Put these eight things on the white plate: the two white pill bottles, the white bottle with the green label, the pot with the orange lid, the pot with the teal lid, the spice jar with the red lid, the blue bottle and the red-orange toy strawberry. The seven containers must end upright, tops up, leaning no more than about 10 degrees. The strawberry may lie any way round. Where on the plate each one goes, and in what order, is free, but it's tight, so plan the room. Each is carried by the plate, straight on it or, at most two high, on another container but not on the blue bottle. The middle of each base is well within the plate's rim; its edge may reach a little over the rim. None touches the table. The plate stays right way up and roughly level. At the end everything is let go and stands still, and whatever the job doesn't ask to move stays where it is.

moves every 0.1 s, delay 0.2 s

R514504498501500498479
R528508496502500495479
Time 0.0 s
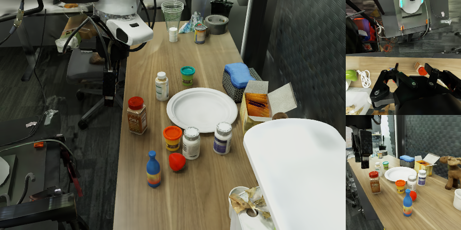C541 R462616402483598492493507600083e358520396

R551515493503500493482
R569521489504500492492
R581524486505499493500
R588527485505499493500
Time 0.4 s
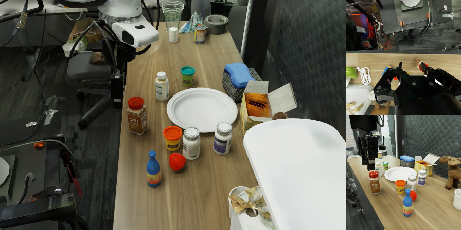C541 R469618402489599493494506600061e362521396

R591528486506499493500
R591527487506499493500
R581523489504498495500
R570519491503498498500
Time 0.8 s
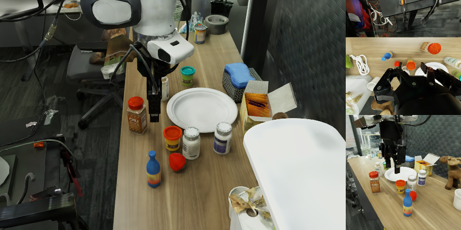C541 R492626398497600497494503600062e379523397

R548511495
R531505498
R517500499
R508497499
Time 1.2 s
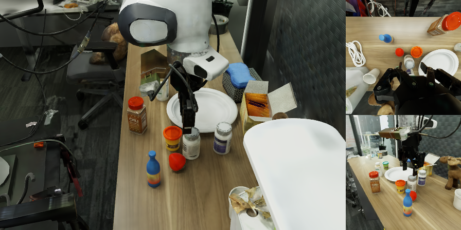C541 R509632395500600498494502600062e395528397

R504496499
R502497499
R501498498
hold
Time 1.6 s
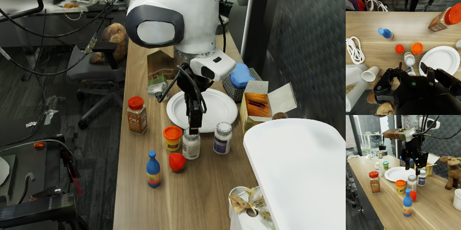C541 R512632395501600499493501600062e397530398

hold
hold
hold
hold
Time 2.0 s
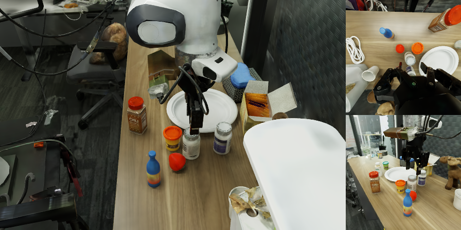C541 R512631395500600500493500600062e398530397

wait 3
R499511501
R499523502
R499529502
R500531502
R501522501
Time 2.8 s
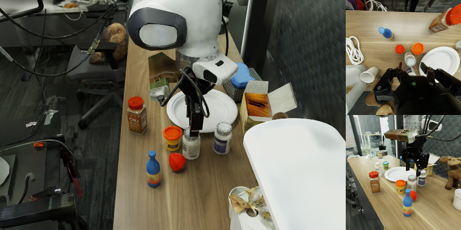C541 R512634395498600500493500600062e399531397

R501512501
R501505502500500497500
R500501502500500497500
R500501502500500497500
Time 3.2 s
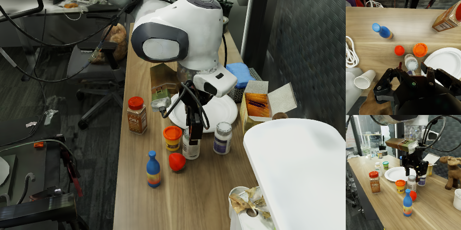C541 R512640395497600500493500600062e402532397

R499501502
R497500502
R497499502
R497497502
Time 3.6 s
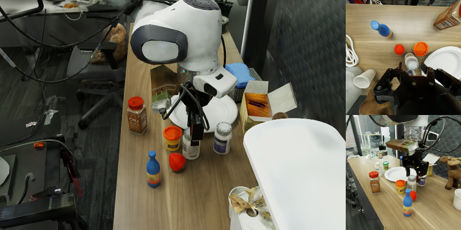C541 R513641395499600500493500600062e402532398

R498497501
R499498501
hold
hold
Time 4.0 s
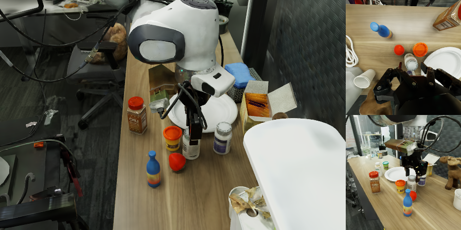C541 R512641395500600500492500600062e401532398

hold
hold
R501501500500501500460
R501501500500501500460
R501501500500501500460
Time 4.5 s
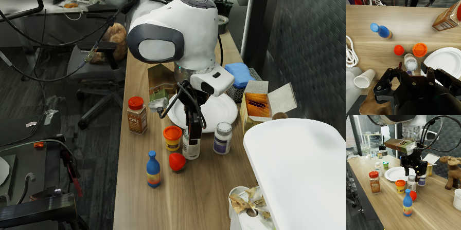C541 R512640395500600500492500600060e400531398

R501501499500501500460
R501487499500501500460
R501474499500501500461
R501449501500500500461
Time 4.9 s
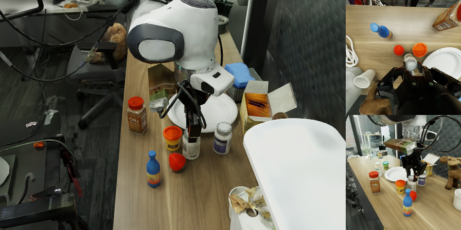C541 R512640395500600500492500600039e400531398

R499428502500500501461
R500431517500499501490
R500443532500497501490
R503475555499496502490
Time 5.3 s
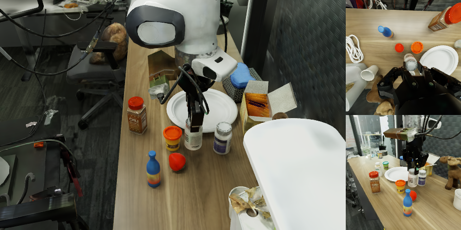C541 R513629396502600500492500600039e397530398

R505501572499494503490
R508520581499493503490
R511529583498493503490
R516531580498493502490
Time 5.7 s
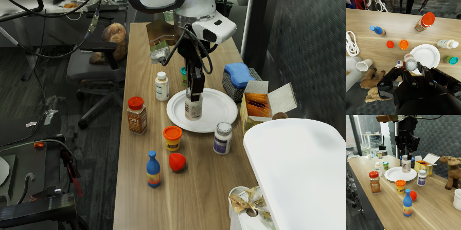C541 R513619413502600502486499599039e395529401

R520531579497493500490
R521527566497495500490
R521522556497496499490
R519514531497498499490
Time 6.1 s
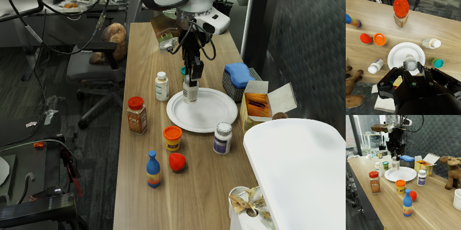C541 R513629443499600503477497597039e402533408

R517506512497500499490
R515501499497501499490
R513499494497501499490
R510499493496501499490
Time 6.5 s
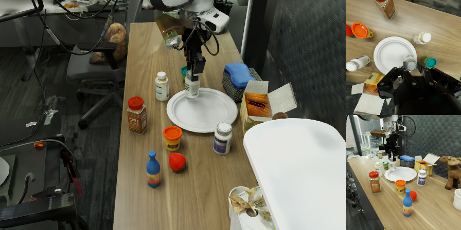C541 R515633452499600503475497597039e406537411

R509500493496501499490
R507500494497500500490
R504501496
R501500497
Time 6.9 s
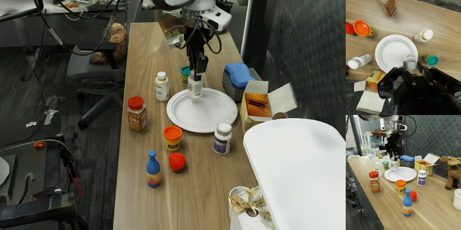C541 R518633451501600501476499597039e407538412

hold
hold
R498499500
hold
